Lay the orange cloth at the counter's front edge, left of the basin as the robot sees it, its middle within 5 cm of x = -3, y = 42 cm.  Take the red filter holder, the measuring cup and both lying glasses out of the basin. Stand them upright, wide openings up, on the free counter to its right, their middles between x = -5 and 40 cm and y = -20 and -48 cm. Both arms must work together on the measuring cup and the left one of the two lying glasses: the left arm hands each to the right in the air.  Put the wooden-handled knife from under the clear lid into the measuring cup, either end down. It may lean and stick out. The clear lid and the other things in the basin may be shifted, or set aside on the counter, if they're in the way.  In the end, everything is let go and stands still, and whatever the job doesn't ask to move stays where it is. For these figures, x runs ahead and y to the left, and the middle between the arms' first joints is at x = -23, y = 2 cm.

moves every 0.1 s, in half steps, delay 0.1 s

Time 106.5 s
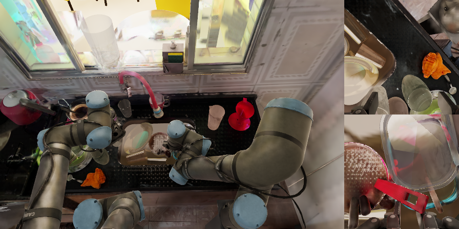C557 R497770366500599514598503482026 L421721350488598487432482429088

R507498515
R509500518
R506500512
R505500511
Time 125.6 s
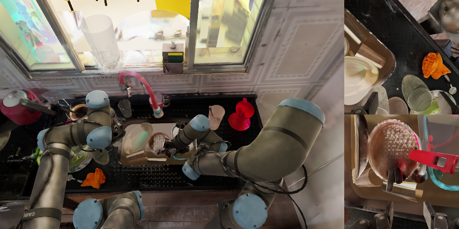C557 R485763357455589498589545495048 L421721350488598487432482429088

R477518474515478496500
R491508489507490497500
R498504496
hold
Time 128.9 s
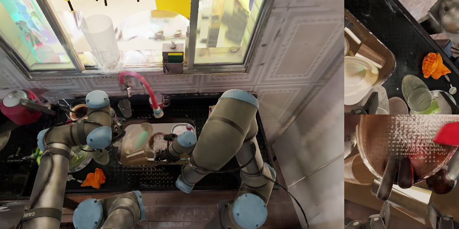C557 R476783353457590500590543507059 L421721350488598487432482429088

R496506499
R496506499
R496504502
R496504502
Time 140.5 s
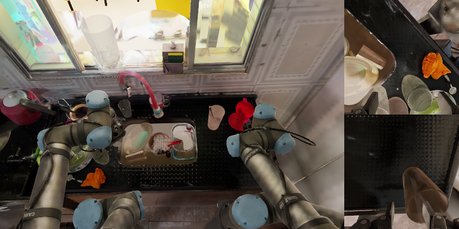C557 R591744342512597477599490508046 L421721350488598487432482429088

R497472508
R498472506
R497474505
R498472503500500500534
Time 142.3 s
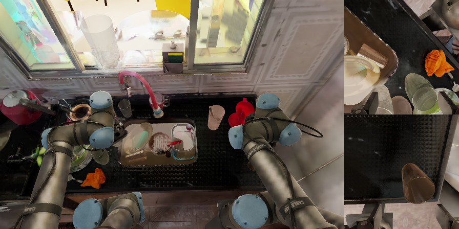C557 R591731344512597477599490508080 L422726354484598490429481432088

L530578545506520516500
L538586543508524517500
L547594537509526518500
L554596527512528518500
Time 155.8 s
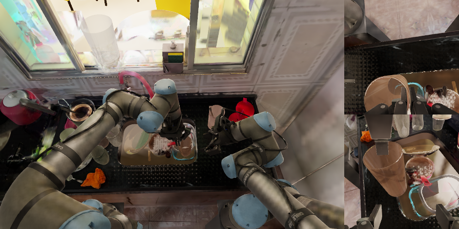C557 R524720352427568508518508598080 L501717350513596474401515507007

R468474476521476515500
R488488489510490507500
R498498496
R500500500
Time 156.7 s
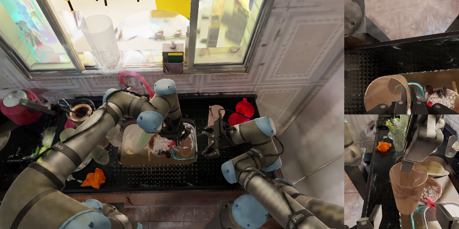C557 R519717349422562506508499600080 L501717350513596474401515507007

R476518503
R477518501
R477518501
R478516500
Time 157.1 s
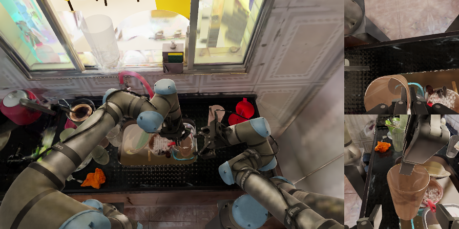C557 R515720349422562506508499600080 L501717350513596474401515507007

R484514501
R486512500
R487512501
R486512500
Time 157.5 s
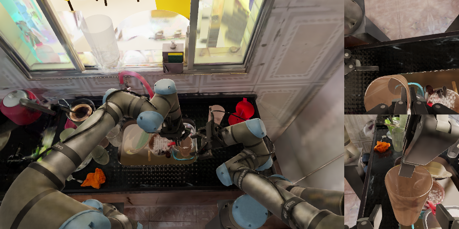C557 R512722350422562506508499600080 L501717350513596474401515507007

R490508500
R491508499
R491508499
R491510499
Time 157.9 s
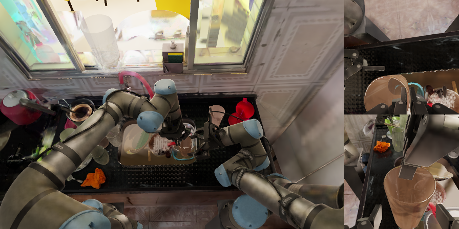C557 R510724350422562506508499600080 L501717350513596474401515507007

R492510502
R493508500
R493508500
R494506498
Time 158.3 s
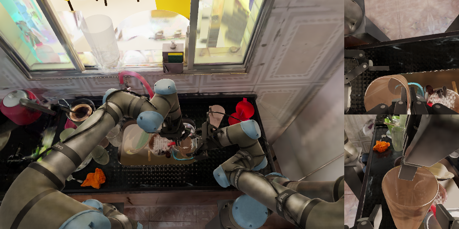C557 R509725350422562506508499600080 L501717350513596474401515507007

R494506501
R496506499
R496506499
R496504499
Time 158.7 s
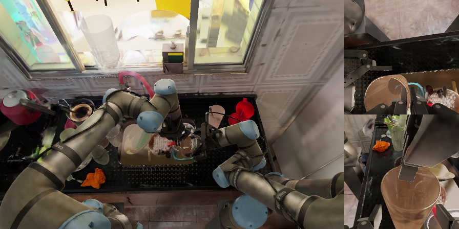C557 R508726350422562506508499600080 L501717350513596474401515507007

R496504499
R496504499
R496504499
R496504499
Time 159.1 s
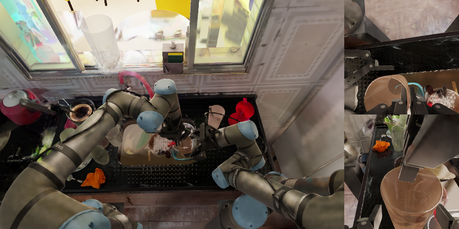C557 R507726350422562506508499600080 L501717350513596474401515507007

R496504499
R496506499
R497506501
R498504499
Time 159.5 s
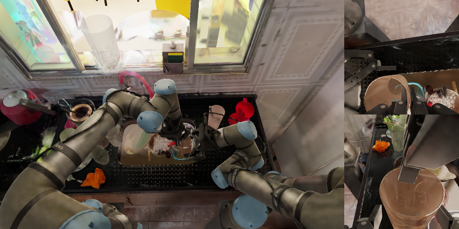C557 R506727350422562506508499600080 L501717350513596474401515507007

R498502499500500500460
R497504498500500500460
R497502501500500500460
R498502499500500500460
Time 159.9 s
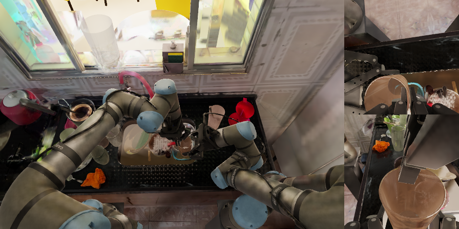C557 R505727350422562506508499600058 L501717350513596474401515507007

R500502500500500500460
R500502500500500500460
R500500500500500500460
hold
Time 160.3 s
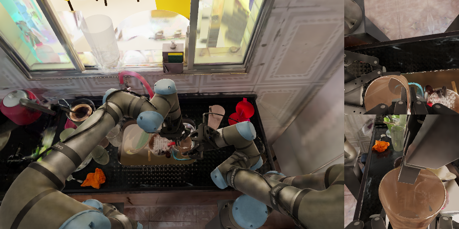C557 R505727350422562506508499600058 L501717350513596474401515507007

hold
hold
L500498500500500500540
L500498500500500500540
L500498500500500500540
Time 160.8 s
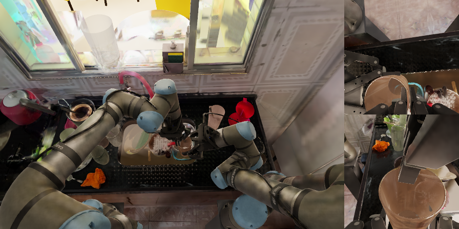C557 R505728350422562506508499600058 L501717350513596474401515507018

L499498502500500500531
L498490503500500500519
L497480505500500500507
L495474507
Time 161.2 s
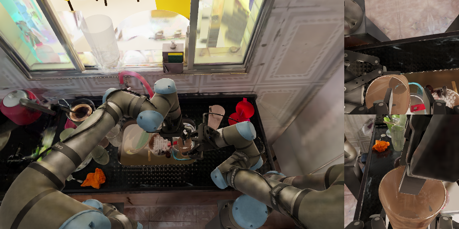C557 R505728350422562506508499600058 L501715350513596474401515507049

L494472508
L494472508
L494472508
L494472508
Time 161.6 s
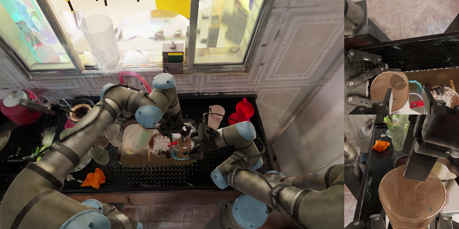C557 R505727350422562506508499600058 L500710351513596474401516507049

L494472508
L494474508
L495478507
L497488505
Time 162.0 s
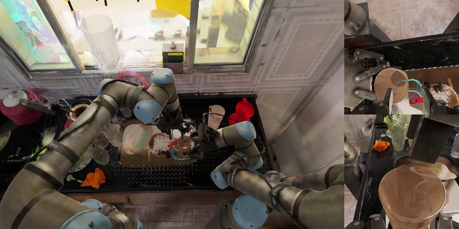C557 R505727350422562506508499600058 L499705353513596474401516507049

L498494503
hold
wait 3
R507506505
R525516520499502497490
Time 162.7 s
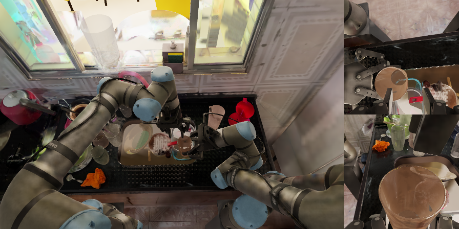C557 R506728350422562506508499600058 L499705353513596474401515507049

R550534540501504496490
R578548556500504493490
R602558563499506494490
R619560563497508498490
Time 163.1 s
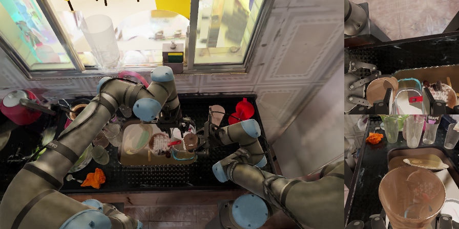C557 R518735359424565508510499599058 L499705353513596474401515507049

R631562556498510503490
R632558547498510506490
R628552537502512508490
R614544525500512510490
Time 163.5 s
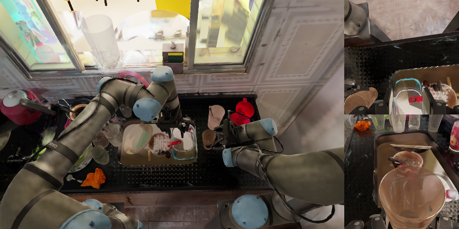C557 R542746368423563513517500599058 L499705353513596474401515507049

R592534515502510508490
R558520508501506506490
R525508503
R504504501
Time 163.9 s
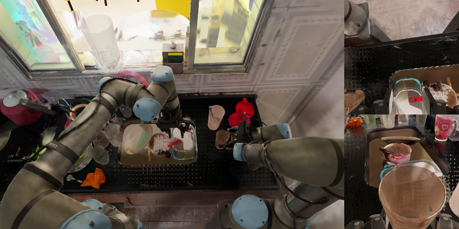C557 R555750370421559517522500598058 L499705353513596474401515507049

hold
hold
hold
hold
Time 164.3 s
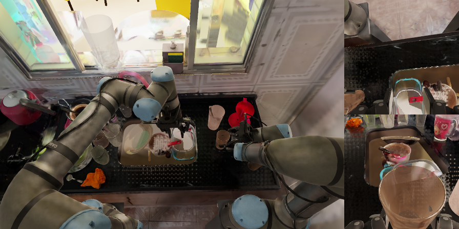C557 R555750370421559517522500598058 L499705353513596474401515507049

R500506500501500503490
R499510502
R498514499499500504490
R498512499
R499512497
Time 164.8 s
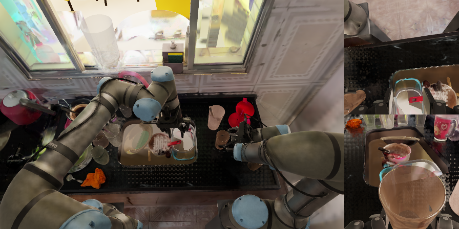C557 R554752370420558517522501598058 L499705353513596474401515507049

R500510500
R498510499502500501490
R498510499
R499510497
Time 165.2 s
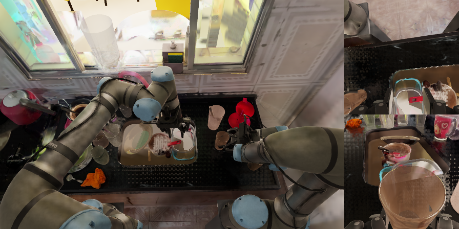C557 R554754371420557518521500598058 L499705353513596474401515507049

R501506498
R501506498
R501506498499500502490
R500508500
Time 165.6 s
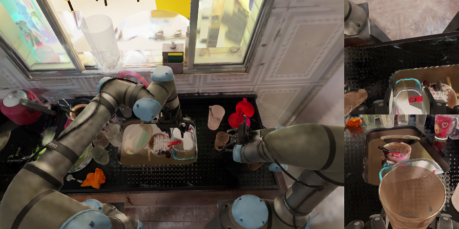C557 R554755371420557517521500598058 L499705353513596474401515507049

R500506500
R500506500
R500504500
R498504499
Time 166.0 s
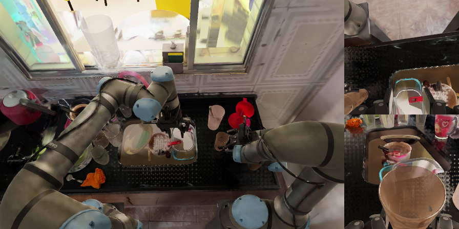C557 R554756371419557517522501598058 L499705353513596474401515507049

R499504497
R499506497
R501506498
R500506500
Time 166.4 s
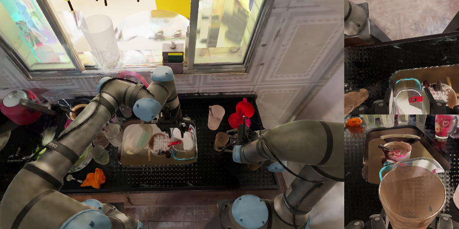C557 R554757370419557517521501598058 L499705353513596474401515507049

R501506498
R500506500
hold
hold
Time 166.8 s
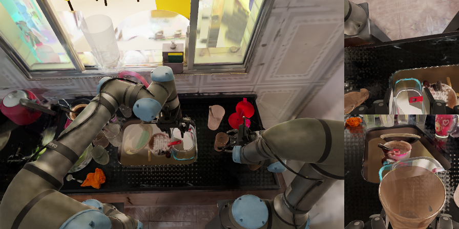C557 R554758371419557517522501598058 L499705353513596474401515507049

hold
hold
R501500498500500500530
R501500498500500500530
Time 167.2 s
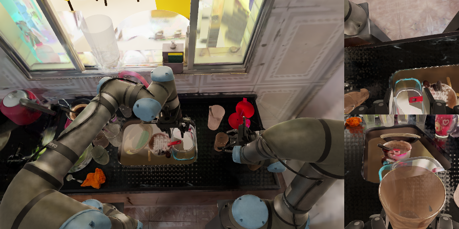C557 R554758371419557517522501598058 L499705353513596474401515507049

R509494497500500500530
R517488497500500500523
R522482496502500501511
R522482496
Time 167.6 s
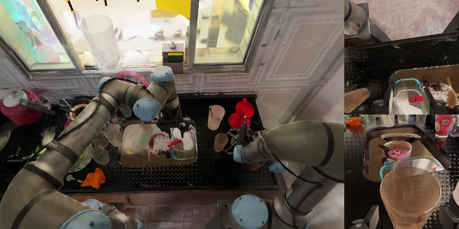C557 R556756370419556517521501598087 L499705353513596474401515507049

R524482497
R524482497
R524480497
R524480497
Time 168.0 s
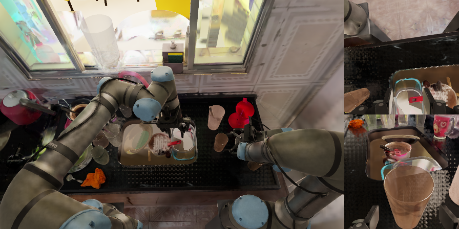C557 R560753369419556517521501598087 L499705353513596474401515507049

R524478497499500497500
R521480498499500494500
R521478498500500493500
R520478499500500493500
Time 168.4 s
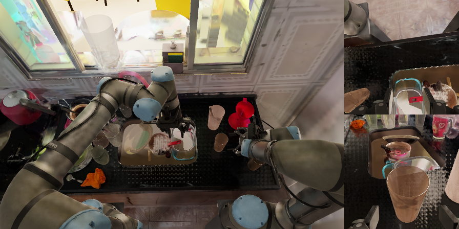C557 R564750368420558517521501598087 L499705353513596474401515507049

R518474498500500490500
R516474499498500489500
R514474497497500486500
R514474497497500486500
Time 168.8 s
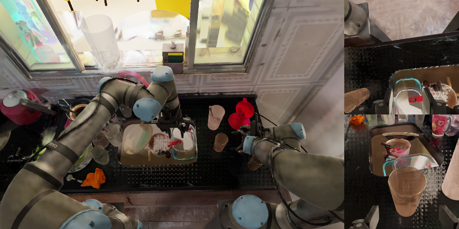C557 R567745367424563516522501598087 L499705353513596474401515507049

R514472497497500486500
R514472497497500486500
R513472499497500486500
R513474499497500486500
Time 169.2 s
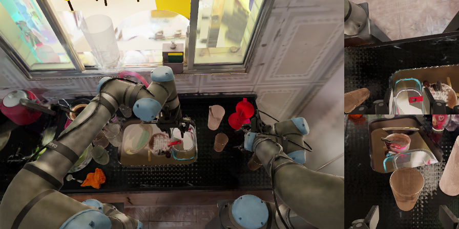C557 R569741367430570515522501598087 L499705353513596474401515507049

R513476499498500489500
R511478498500500490500
R507486500
R502494501
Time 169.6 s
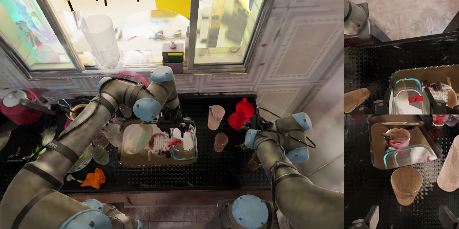C557 R571737366435574514522500598087 L499705353513596474401515507049

R502500501
hold
hold
hold
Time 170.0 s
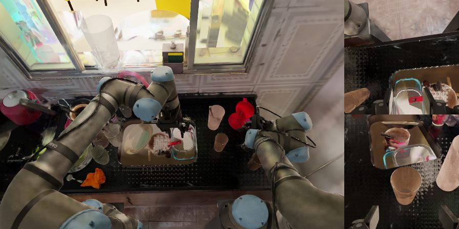C557 R571737367435574514522500598087 L499705353513596474401515507049

hold
hold
hold
hold
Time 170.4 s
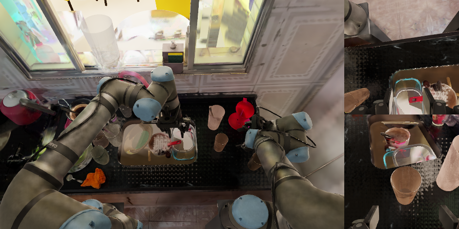C557 R571737367435575514522500598087 L499705353513596474401515507049

hold
hold
hold
hold
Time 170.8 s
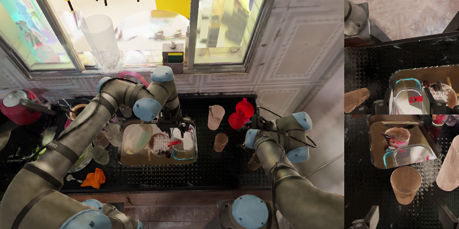C557 R572737367435575514522500598087 L499705353513596474401515507049

done
